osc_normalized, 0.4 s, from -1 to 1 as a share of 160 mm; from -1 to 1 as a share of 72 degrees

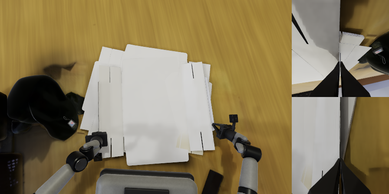R 456 -380 53, 49 46 -74, 10 -88 -47, 2. L 385 269 96, 39 21 -90, -12 98 17, 2. Camera 417 14 970, 20 1 -98, 4 -100 0

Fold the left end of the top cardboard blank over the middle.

[0.000, 0.000, 0.000, 0.000, 0.000, 0.000, 1.00, 0.014, -0.109, 0.083, 0.227, 0.024, -0.002, 1.00]
